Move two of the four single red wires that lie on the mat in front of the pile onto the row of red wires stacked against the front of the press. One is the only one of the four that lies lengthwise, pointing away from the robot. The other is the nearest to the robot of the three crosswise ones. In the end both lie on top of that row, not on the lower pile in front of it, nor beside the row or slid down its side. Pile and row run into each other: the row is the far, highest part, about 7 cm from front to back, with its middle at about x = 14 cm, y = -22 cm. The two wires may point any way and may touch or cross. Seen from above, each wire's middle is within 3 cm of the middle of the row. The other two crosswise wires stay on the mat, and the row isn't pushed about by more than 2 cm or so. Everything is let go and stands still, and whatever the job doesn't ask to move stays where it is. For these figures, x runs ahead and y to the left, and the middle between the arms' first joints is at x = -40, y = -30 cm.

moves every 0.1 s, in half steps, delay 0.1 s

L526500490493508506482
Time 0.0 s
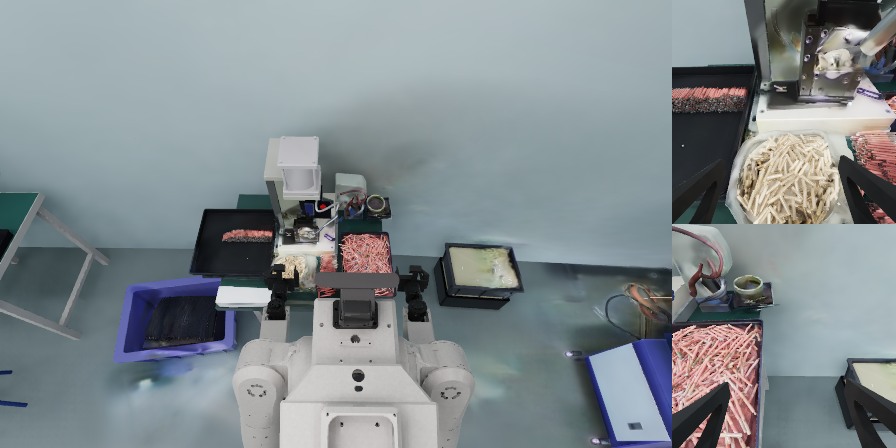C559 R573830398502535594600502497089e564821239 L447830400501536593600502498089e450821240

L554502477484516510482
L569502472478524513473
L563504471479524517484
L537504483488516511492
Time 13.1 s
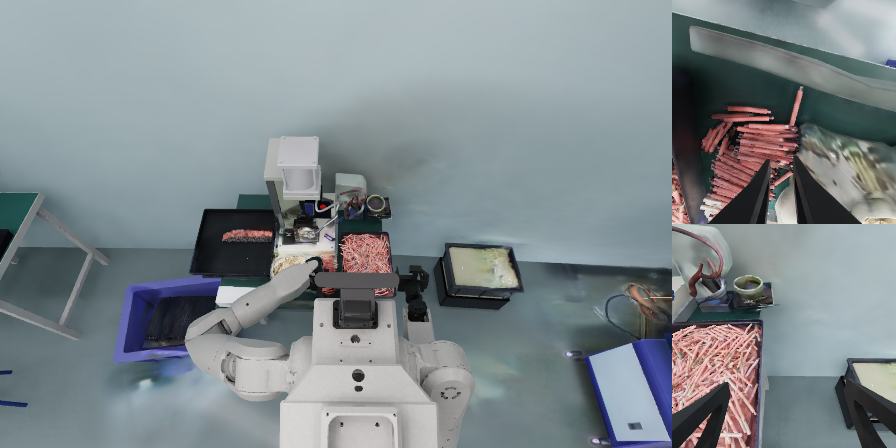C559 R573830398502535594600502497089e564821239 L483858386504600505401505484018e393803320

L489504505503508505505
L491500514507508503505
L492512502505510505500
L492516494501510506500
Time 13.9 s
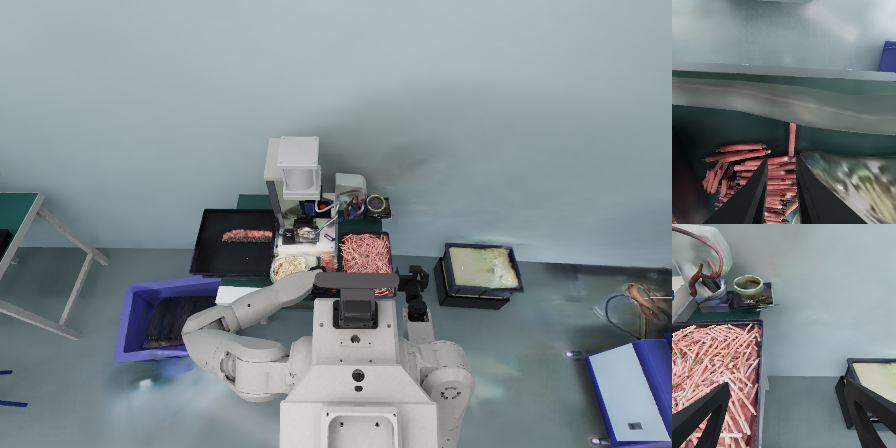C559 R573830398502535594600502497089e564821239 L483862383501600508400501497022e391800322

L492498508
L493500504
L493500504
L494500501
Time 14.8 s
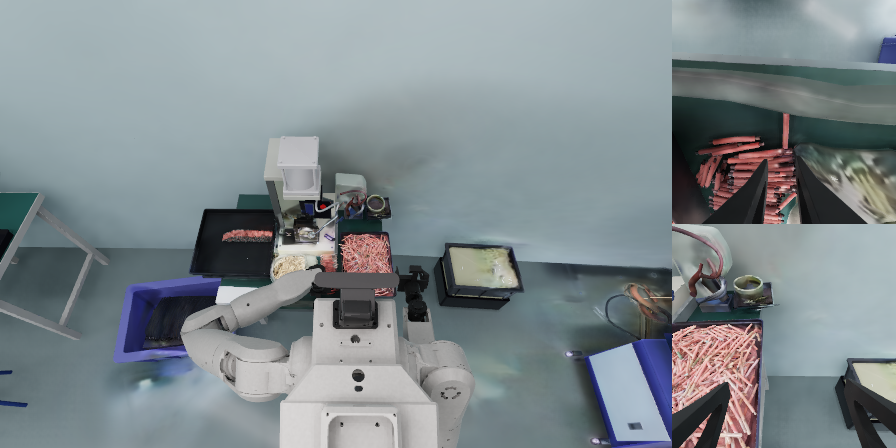C559 R573830398502535594600502497089e564821239 L482862385500600510400501498022e390800321

L497538468
L499536476
L503524493
L501516504
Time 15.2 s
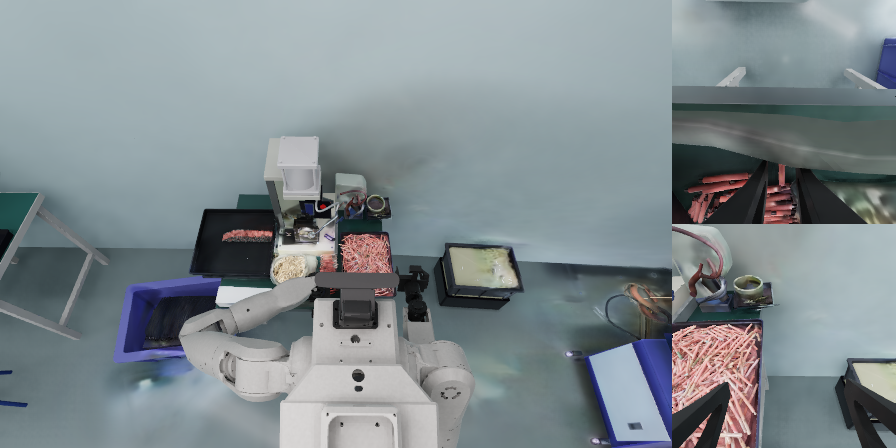C559 R573830398502535594600502497089e564821239 L480869380499600509400499500022e389800319

L504512499
L503508497
L504506499500500500479
L504504499500500500478
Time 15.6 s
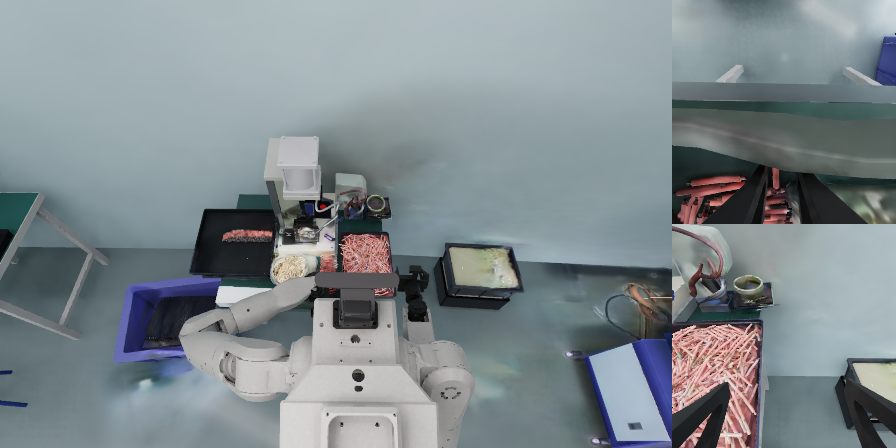C559 R573830398502535594600502497089e564821239 L479870381498600509400498500010e389800319

L510504498500500498491
L502504498
L502504498
L500504498
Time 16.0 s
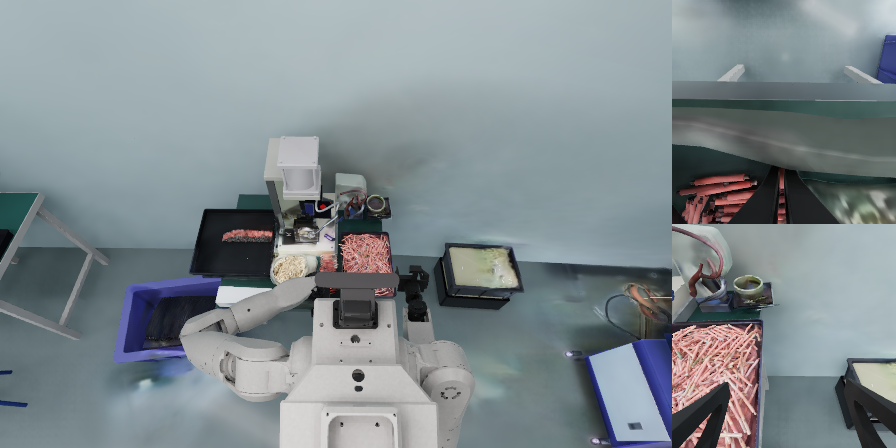C559 R573830398502535594600502497089e564821239 L480870381500600509400500501004e389800319

L501492494
L500478490
L503442497499486494497
L513412505501472487497
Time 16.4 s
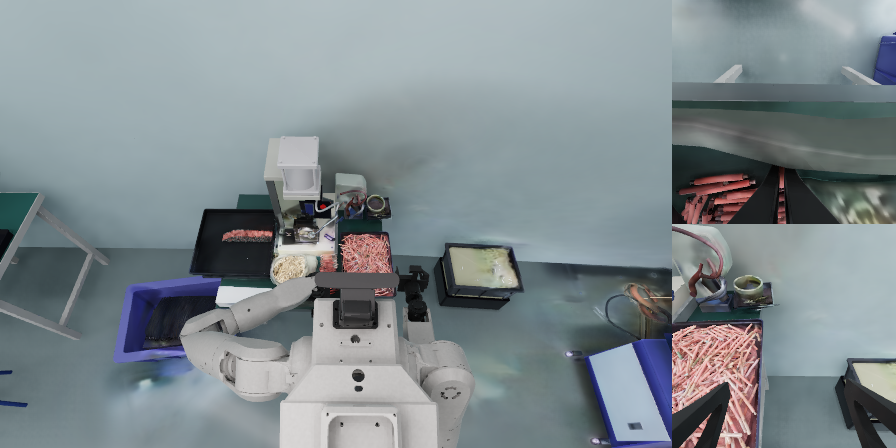C559 R573830398502535594600502497089e564821239 L481867379500600507400500497004e389800319

L505436513505482493497
L505474503
hold
L501500494
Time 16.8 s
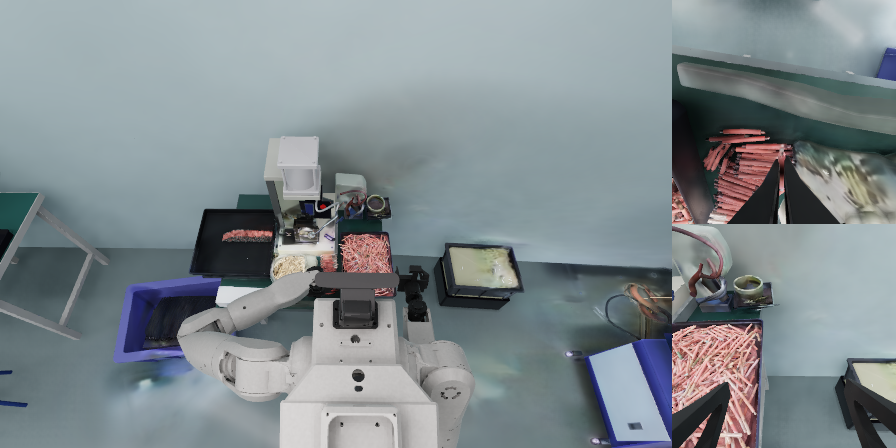C559 R573830398502535594600502497089e564821239 L482858381503599510401504488004e388799319

hold
L500496502
hold
L503488512501488496497
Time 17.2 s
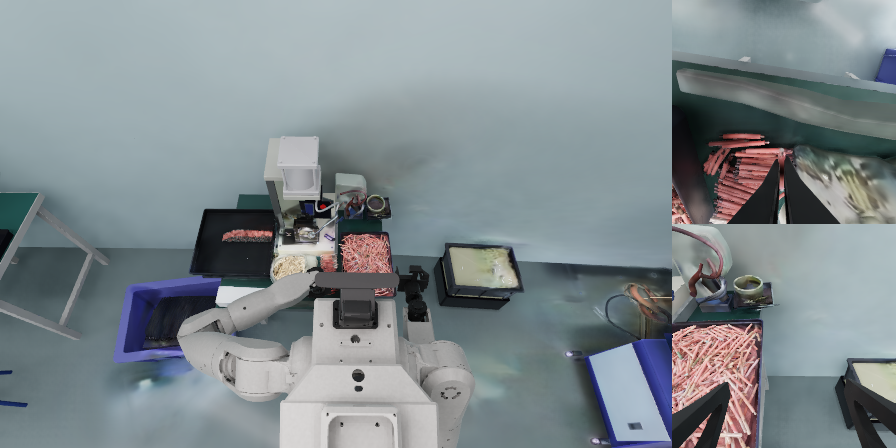C559 R573830398502535594600502497089e564821239 L482858381503599510401504488004e388799319

L505478523500478492497
L510472537504468489497
L513474538504466489497
L517478539504466489497
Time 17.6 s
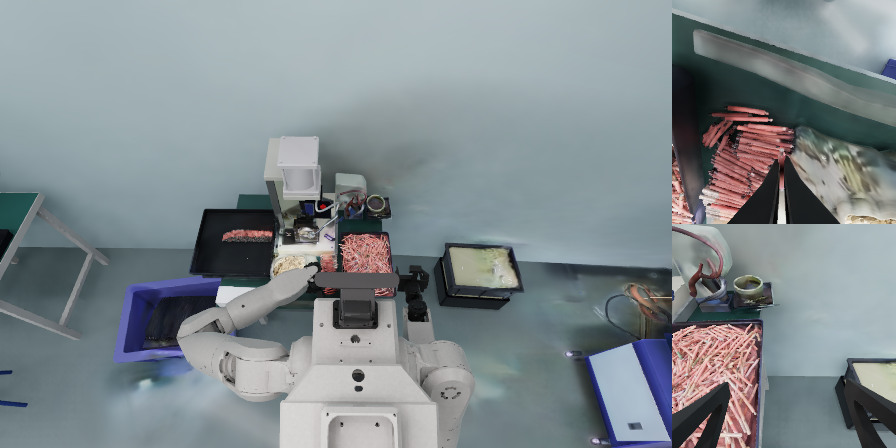C559 R573830398502535594600502497089e564821239 L482853388506599513405510469004e389799320

L519480539503466487497e516506515
L520482545506466488497e516506517
L516482552508466490497
L518484560508466490497
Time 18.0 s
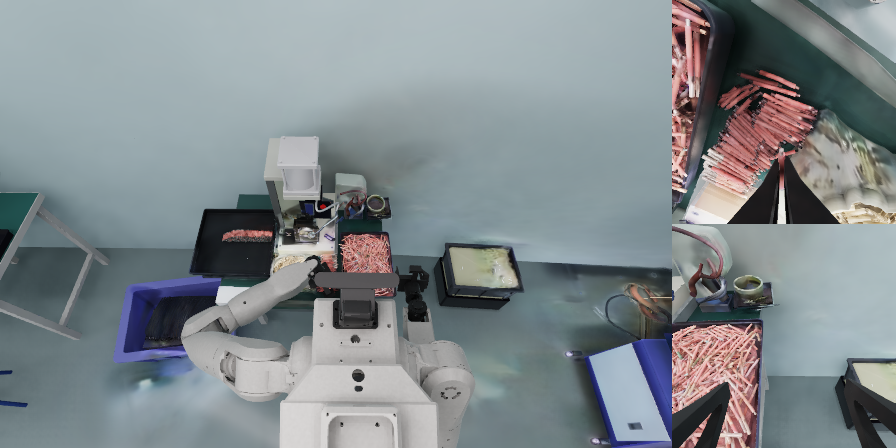C559 R573830398502535594600502497089e564821239 L484850396509598518417518448004e392801322

L522486559508466488497
L522494559508466490497
L522496561510466491497
L524506560508470492497
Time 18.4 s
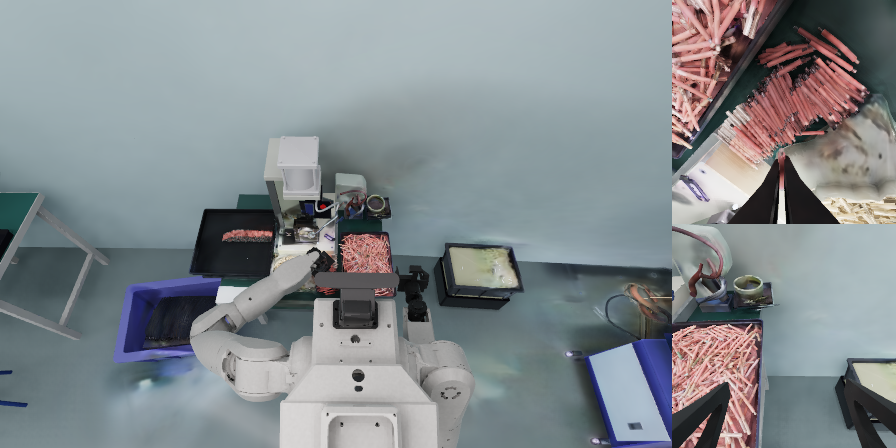C559 R573830398502535594600502497089e564821239 L487849408510596527433527431004e398805324

L522512552507476494497
L518512545507480494497
L513504532505486497497
L509508523502492498497
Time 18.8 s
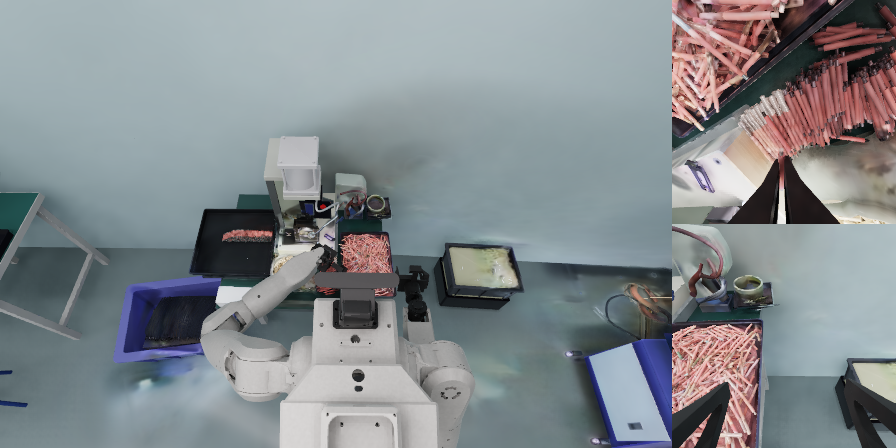C559 R573830398502535594600502497089e564821239 L490851416509594533444532423004e405808326

L506512519
L506514519502496498497
L506510517
L507508513502496500497
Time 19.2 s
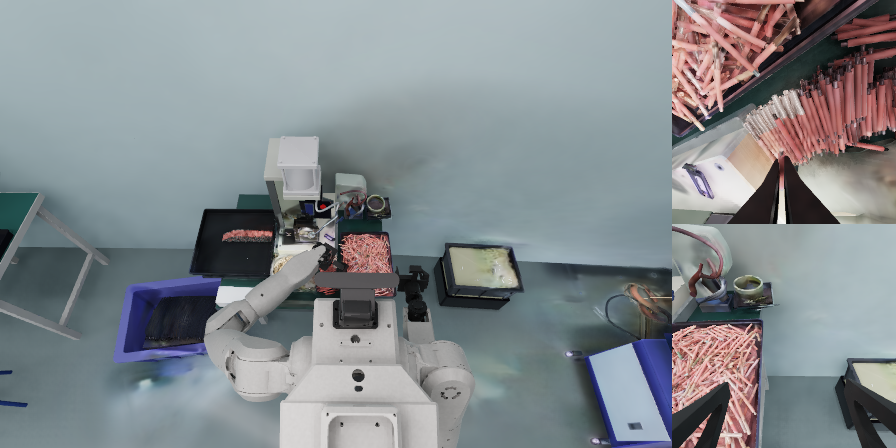C559 R573830398502535594600502497089e564821239 L491854419509594533446532422004e407809327

L507506513
L507504511
L506502509
L504506507
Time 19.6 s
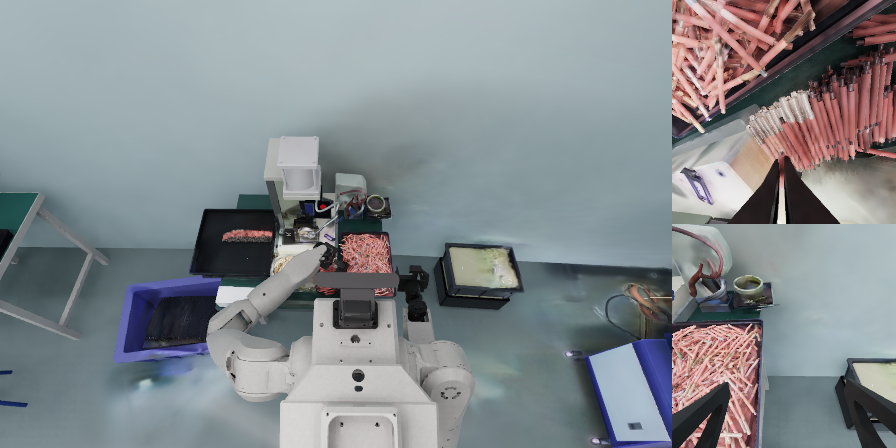C559 R573830398502535594600502497089e564821239 L491855421508594534447533421004e409810327

L503504505
L503500503
L505498503
L505498503
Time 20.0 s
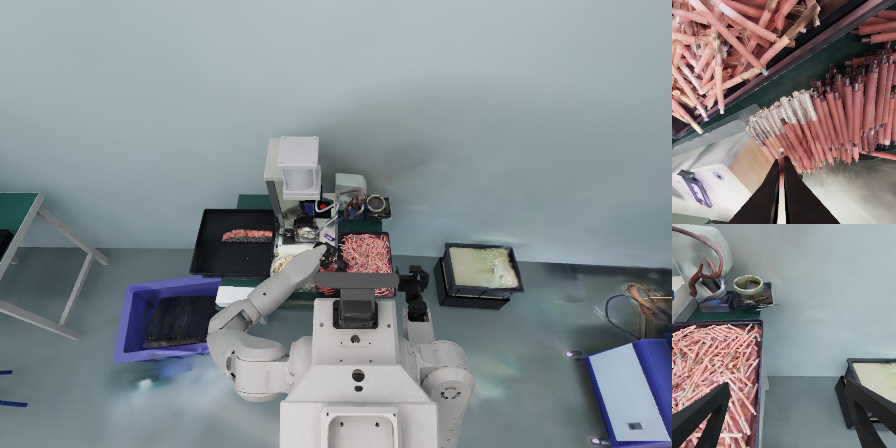C559 R573830398502535594600502497089e564821239 L491856421508594534448533421004e409810327

L505498503
hold
hold
hold
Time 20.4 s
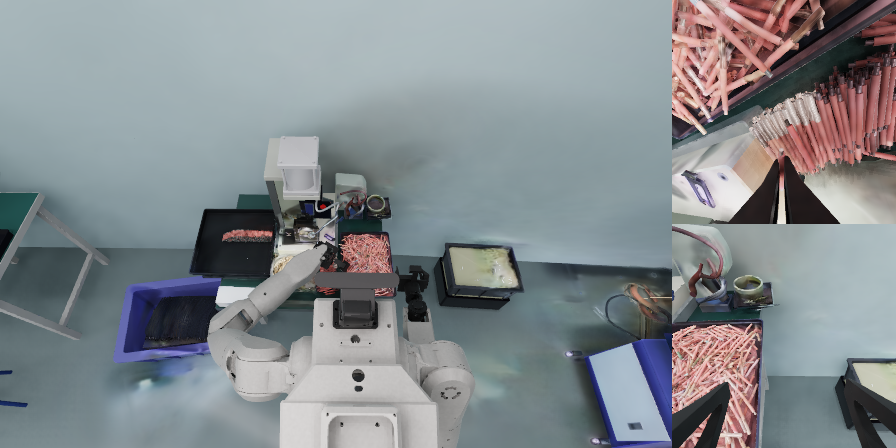C559 R573830398502535594600502497089e564821239 L492856422508594534448533421004e409810328

hold
L500500500500500500514
L500500500500500500509
L500500500500500500507
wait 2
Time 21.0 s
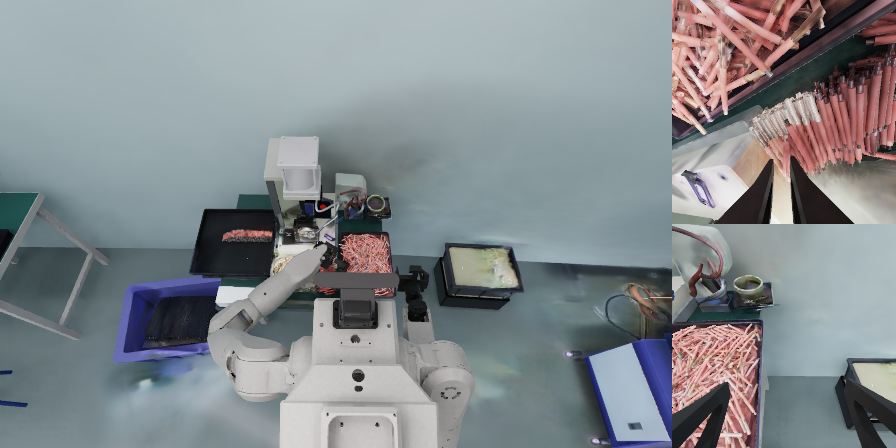C559 R573830398502535594600502497089e564821239 L492856422508594534448533421013e409810328

hold
L496486493
L493472487
L486452473500500500509
L475442463500498500509
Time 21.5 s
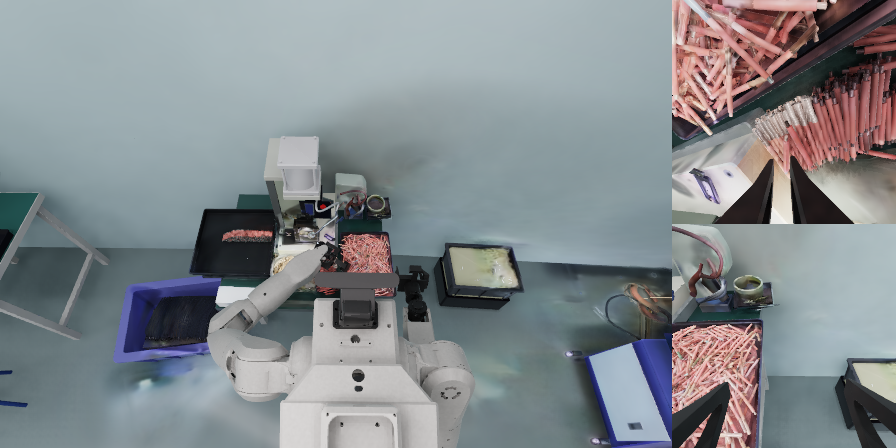C559 R573830398502535594600502497089e564821239 L493851419509594534447533422016e407809327

L465442455502498500518
L465452446500500500514
L477478460498500500508
L490498482
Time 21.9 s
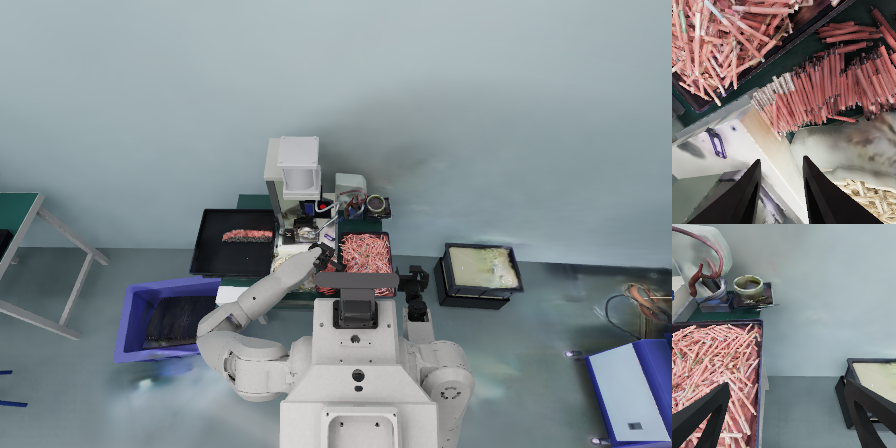C559 R573830398502535594600502497089e564821239 L487840411509593535447534422033e401806324

L495506497
hold
hold
hold
hold
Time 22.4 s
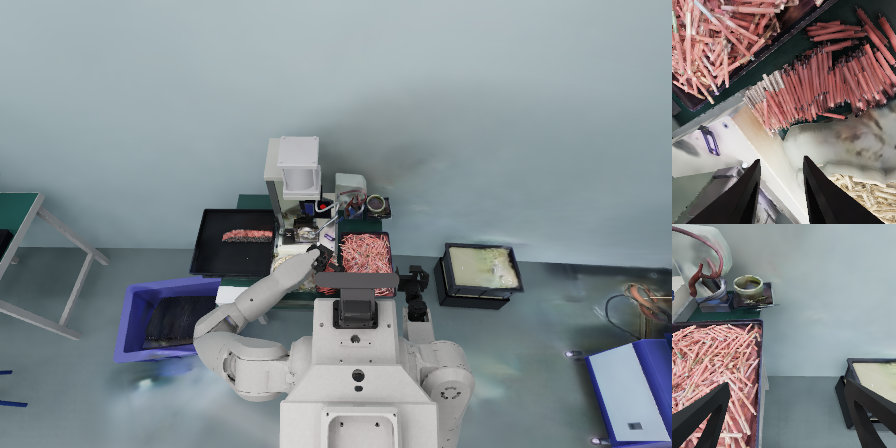C559 R573830398502535594600502497089e564821239 L486841411508593535448534422033e399806323

hold
hold
hold
hold
